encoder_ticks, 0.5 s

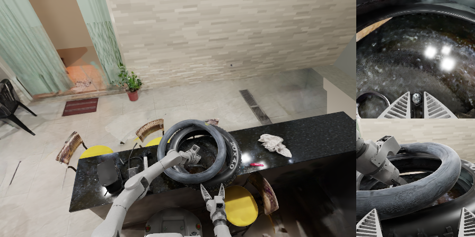R joints -143 5 9 -166 5 -23 7, 359 -264 156, 94 -1 -35, -1 -100 0, 119. L joints 10 -1 66 -62 -70 53 24, 640 -217 32, 48 -41 -77, -65 -76 0, 16. Camera -57 -53 1269, 67 -1 -75, -2 -100 -1
421,2107,2150,164,2106,1781,2123,119,2166,2035,2803,1342,1248,2648,2316,16

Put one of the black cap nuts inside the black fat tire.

421,2107,2150,164,2106,1781,2123,119,2161,2016,2820,1387,1270,2619,2286,0
